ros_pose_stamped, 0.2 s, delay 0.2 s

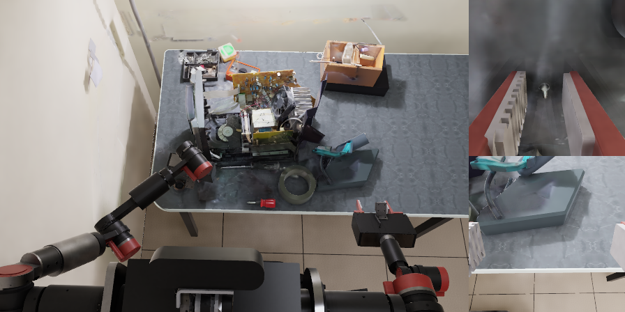R 308 -415 201, 76 -2 -65, -1 -100 2, 70. L 448 109 13, 7 -1 -100, 21 98 1, 19. Camera -39 -47 1383, 38 2 -92, 2 -100 -1
right_pose: {position: {x: 0.3081, y: -0.4151, z: 0.2013}, orientation: {x: 0.908, y: -0.002, z: 0.419, w: 0.013}}
right_gripper: {position: 0.0700}
left_pose: {position: {x: 0.4481, y: 0.1093, z: 0.0126}, orientation: {x: 0.106, y: 0.994, z: 0.000, w: 0.036}}
left_gripper: {position: 0.0187}

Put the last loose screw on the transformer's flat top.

right_pose: {position: {x: 0.3081, y: -0.4150, z: 0.2013}, orientation: {x: 0.908, y: -0.002, z: 0.419, w: 0.013}}
left_pose: {position: {x: 0.4487, y: 0.1091, z: 0.0125}, orientation: {x: 0.103, y: 0.994, z: 0.001, w: 0.036}}
left_gripper: {position: 0.0193}
